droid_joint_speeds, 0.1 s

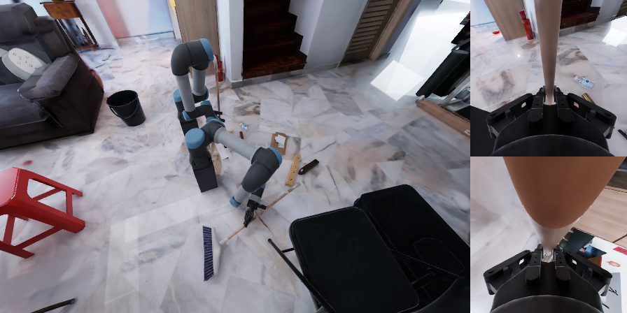R joints -240 -2 107 -231 -155 -59, 151 -692 89, -67 -66 -34, 3 -48 88, 18. L joints -262 -61 154 -135 -60 -151, 269 197 244, 40 71 -57, 84 -53 -7, 16. Camera -18 -997 1227, 21 59 -78, 93 -36 -2

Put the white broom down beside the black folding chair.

[0.00, -0.01, 0.00, 0.01, 0.00, 0.00, 1.00, 0.00, 0.00, 0.00, 0.00, 0.00, 0.00, 1.00]
